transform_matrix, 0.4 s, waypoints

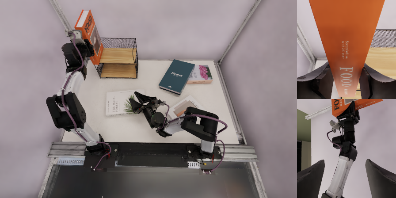R 248 105 219, 85 49 21, -6 48 -88, 70. L 549 399 314, 100 0 -1, 0 -100 -1, 39. Camera -122 16 845, 50 2 -87, 2 -100 -1
right matrix: 0.526 -0.060 0.848 0.248 -0.730 0.480 0.487 0.105 -0.437 -0.875 0.209 0.219; gripper: 0.070
left matrix: 0.006 0.001 1.000 0.549 -0.007 -1.000 0.001 0.399 1.000 -0.007 -0.006 0.314; gripper: 0.039

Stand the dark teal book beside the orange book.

right matrix: 0.525 -0.061 0.849 0.248 -0.730 0.480 0.486 0.105 -0.437 -0.875 0.208 0.219
left matrix: 0.015 0.001 1.000 0.548 0.002 -1.000 0.001 0.398 1.000 0.002 -0.015 0.312; gripper: 0.064
